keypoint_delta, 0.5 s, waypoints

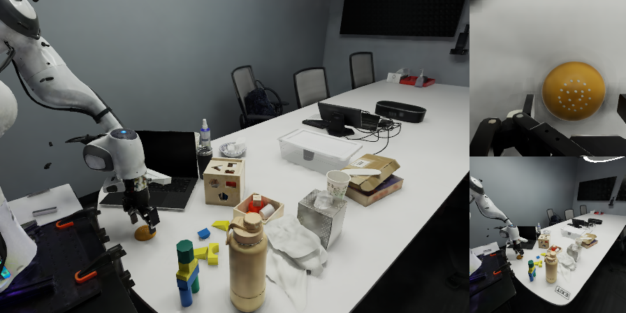R -316 622 725, 1 100 0, 83 0 -56, 87. Camera 648, -1 44 90, 100 1 0

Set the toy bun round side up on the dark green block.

R502518501498500499498500500
